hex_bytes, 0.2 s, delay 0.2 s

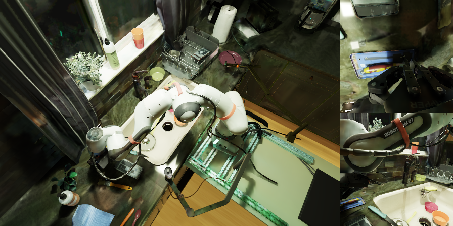R -433 1145 365, -26 96 -5, -53 -19 -83, 12. Camera 1182, 0 85 52, 100 0 0

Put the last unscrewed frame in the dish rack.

93F7957D28558507BA5E7
